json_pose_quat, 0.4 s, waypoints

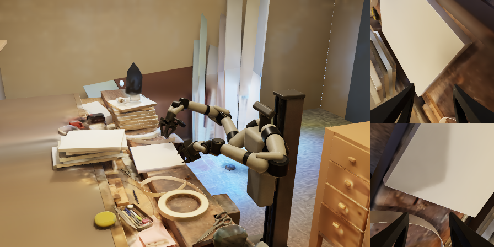R 489 -337 129, 40 28 -87, 69 54 49, 45. L 480 -6 134, 43 -62 -66, -34 56 -75, 44. Base. Camera 911 1574 913, -26 -90 -34, -96 27 0
{"right": {"position": [0.489, -0.337, 0.129], "rotation": [0.122, 0.428, 0.868, 0.220], "gripper": 0.045}, "left": {"position": [0.480, -0.006, 0.134], "rotation": [0.134, -0.252, 0.874, -0.393], "gripper": 0.044}, "base": [0.000, 0.000, 0.000]}

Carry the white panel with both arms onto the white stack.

{"right": {"position": [0.491, -0.337, 0.127], "rotation": [0.118, 0.430, 0.868, 0.219], "gripper": 0.046}, "left": {"position": [0.483, -0.017, 0.133], "rotation": [0.119, -0.256, 0.875, -0.392], "gripper": 0.045}}
